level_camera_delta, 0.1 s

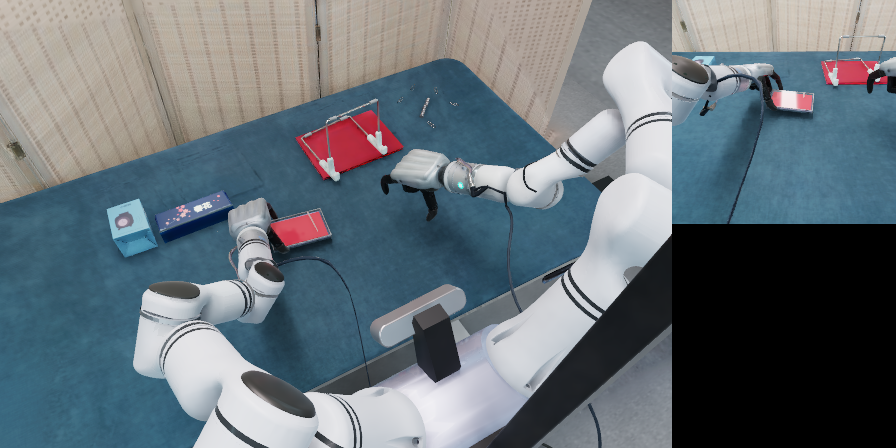R 154 844 694, -19 95 -24, -77 0 64, 99, tips -23 71 134, -35 159 136, -34 87 88, -48 86 75, -63 84 62. L -114 907 661, 61 77 19, -30 0 95, 77, tips 12 86 128, 28 152 138, 35 91 91, 42 91 65, 60 93 55. Camera 940, 0 80 60, 100 -1 0

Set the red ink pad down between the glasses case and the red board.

R500500500500500500505i500500500 L496501517500493500477t500500500i500499500
